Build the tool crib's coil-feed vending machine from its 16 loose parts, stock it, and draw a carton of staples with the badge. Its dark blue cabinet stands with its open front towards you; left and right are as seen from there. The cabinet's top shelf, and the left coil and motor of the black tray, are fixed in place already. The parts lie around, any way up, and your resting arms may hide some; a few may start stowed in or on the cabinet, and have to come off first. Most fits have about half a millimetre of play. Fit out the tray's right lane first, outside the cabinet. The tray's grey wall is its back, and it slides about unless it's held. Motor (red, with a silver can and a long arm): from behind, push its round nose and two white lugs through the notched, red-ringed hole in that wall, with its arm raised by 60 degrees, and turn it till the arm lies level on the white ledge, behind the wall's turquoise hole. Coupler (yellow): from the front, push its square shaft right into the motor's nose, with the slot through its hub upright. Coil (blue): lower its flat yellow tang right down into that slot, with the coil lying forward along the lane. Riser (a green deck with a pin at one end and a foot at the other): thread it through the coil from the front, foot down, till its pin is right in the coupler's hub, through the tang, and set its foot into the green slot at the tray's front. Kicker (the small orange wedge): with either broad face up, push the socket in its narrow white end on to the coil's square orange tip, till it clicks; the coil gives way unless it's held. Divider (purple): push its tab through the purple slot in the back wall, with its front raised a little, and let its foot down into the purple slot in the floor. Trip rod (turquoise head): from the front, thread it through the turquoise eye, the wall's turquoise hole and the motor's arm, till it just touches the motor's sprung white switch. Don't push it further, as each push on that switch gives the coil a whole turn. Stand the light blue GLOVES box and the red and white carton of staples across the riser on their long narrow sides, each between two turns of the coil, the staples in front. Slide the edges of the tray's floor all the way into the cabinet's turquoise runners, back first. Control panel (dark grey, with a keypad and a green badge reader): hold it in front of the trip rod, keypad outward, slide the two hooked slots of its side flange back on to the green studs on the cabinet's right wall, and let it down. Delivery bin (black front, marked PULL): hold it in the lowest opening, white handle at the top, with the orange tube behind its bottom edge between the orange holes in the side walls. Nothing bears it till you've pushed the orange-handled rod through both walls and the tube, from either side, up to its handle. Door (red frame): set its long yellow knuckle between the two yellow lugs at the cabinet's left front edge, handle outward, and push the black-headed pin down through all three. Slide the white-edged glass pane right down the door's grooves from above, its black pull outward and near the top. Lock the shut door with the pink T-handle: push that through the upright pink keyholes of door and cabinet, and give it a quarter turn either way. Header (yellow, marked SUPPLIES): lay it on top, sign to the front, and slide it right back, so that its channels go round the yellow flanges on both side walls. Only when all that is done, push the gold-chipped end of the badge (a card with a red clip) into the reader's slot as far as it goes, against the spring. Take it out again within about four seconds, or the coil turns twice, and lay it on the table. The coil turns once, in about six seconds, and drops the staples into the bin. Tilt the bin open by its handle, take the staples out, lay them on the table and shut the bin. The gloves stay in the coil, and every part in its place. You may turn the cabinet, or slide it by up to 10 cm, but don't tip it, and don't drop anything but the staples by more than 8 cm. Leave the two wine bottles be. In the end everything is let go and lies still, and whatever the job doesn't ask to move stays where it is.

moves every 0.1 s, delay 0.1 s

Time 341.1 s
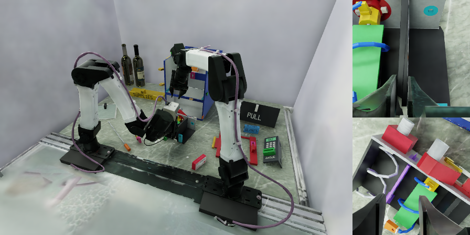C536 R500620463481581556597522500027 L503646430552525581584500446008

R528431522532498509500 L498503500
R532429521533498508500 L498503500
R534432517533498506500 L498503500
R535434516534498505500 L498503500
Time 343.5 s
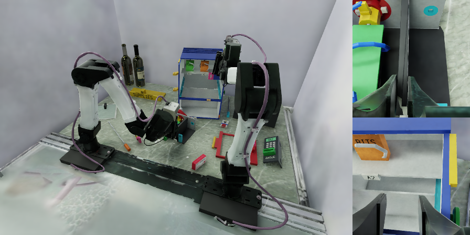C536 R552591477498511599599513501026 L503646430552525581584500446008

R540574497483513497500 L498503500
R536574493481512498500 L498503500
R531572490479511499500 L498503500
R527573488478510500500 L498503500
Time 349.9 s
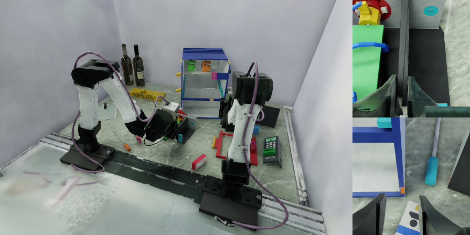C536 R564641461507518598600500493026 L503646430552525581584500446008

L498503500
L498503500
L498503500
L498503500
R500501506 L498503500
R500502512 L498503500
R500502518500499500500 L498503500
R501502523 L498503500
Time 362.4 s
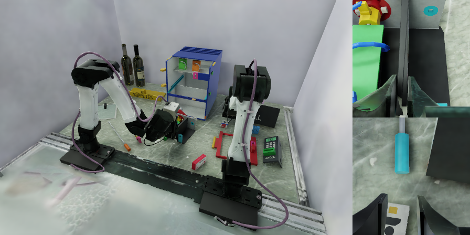C536 R573654468520551583596505474024 L503646430552525581584500446008

R500504502 L498503500
R499504502 L498503500
R499503503 L498503500
R499501503 L498503500
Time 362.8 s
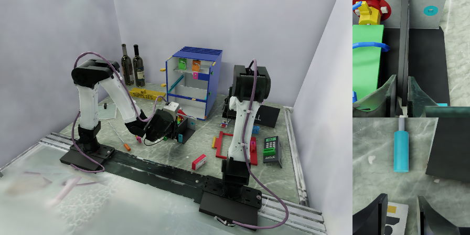C536 R573655468520552583597504474024 L503646430552525581584500446008

R499498504 L498503500
R499496503 L498503500
R500496503 L498503500
R500497502 L498503500
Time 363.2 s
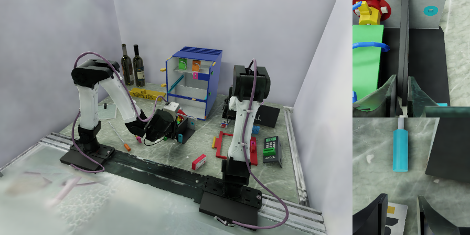C536 R573655468520552583597503475024 L503646430552525581584500446008

R500497502 L498503500
R500498501 L498503500
L498503500
L498503500
L498503500
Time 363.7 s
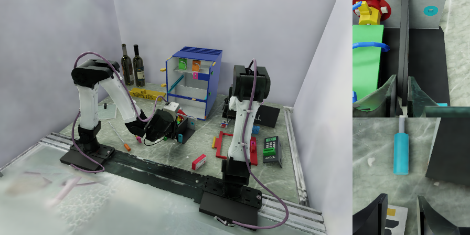C536 R574655468520551583597503475024 L503646430552525581584500446008

L498503500
R501502508499500502500 L498503500
R503504515499500504500 L498503500
R503506519499500505500 L498503500
R502512513497500505500 L498503500
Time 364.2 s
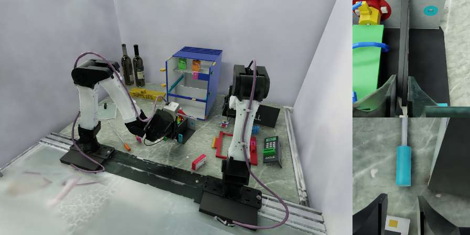C536 R574653473519549585597504476024 L503646430552525581584500446008

R502516505496501504500 L498503500
R502516502496502504500 L498503500
R502513500496502503500 L498503500
R502511501497502503500 L498503500
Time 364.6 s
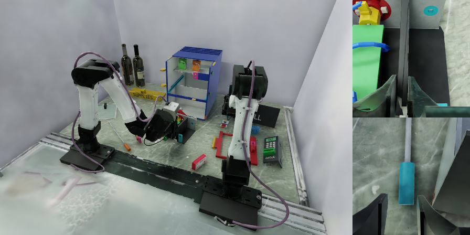C536 R574656476518550585597505477024 L503646430552525581584500446008

R503509502497502503500 L498503500
R503511503497502503500 L498503500
R503512502497502503500 L498503500
R502511499497502503500 L498503500
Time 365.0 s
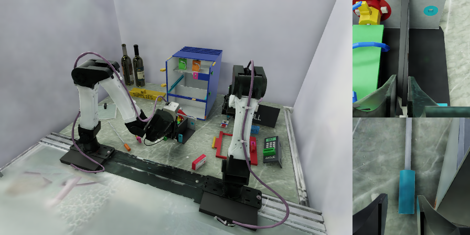C536 R575656479518550585597505477024 L503646430552525581584500446008

R502510497497501503500 L498503500
R502507497497501502500 L498503500
R502506497497502502500 L498503500
R502506496497502502500 L498503500
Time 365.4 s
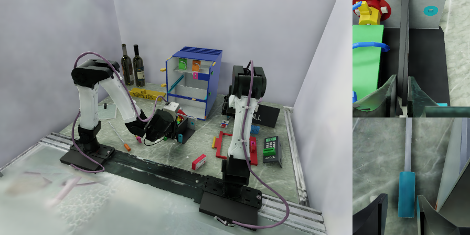C536 R575657479517550585597506477024 L503646430552525581584500446008

R501508495497502502500 L498503500
R501508495497502502500 L498503500
R502507496498501502500 L498503500
R502504497 L498503500
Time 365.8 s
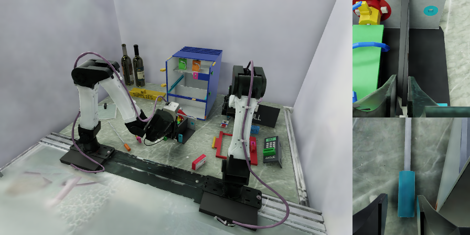C536 R575658479517552584597506476024 L503646430552525581584500446008

R501502498 L498503500
L498503500
R498500500 L498503500
R498499500 L498503500
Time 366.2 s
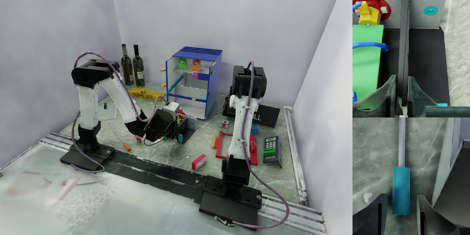C536 R576659478518553583597507475024 L503646430552525581584500446008

R498500500 L498503500
L498503500
L498503500
R499500500500500499477 L498503500
R499500500500500499477 L498503500
R499500500500500499486 L498503500
R501500499500501499486 L498503500
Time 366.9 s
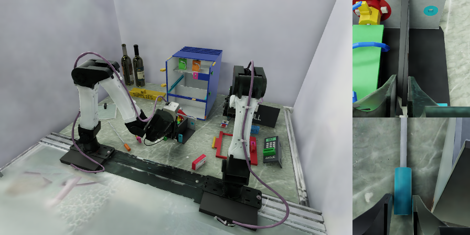C536 R575659478517553583597507475015 L503646430552525581584500446008

R501500499500501499486 L498503500
L498503500
L498503500
L498503500
L498503500
L498503500
L498503500
L498503500
L498503500
L498503500
L498503500
L498503500
L498503500
L499502500500500501514
L500501500500500501512
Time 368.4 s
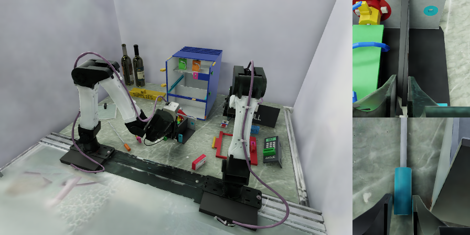C536 R576659478518553583596507475015 L503647430552525581584499446008

L500501500500500501511
L502493501
L503487501502499497500
L503486502503499497500
